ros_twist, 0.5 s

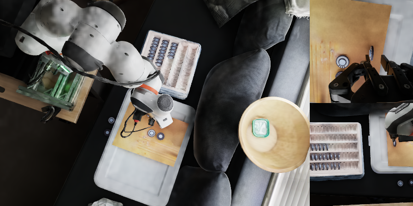R 457 -110 -114, -17 -2 -98, -9 100 0, 32. Camera 553 -318 1200, -7 20 -98, 94 34 0

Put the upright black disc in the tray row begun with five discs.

twist: {linear: {x: -0.002, y: 0.000, z: -0.012}, angular: {x: 0.00, y: 0.00, z: 0.00}}
gripper: {position: 0.032}
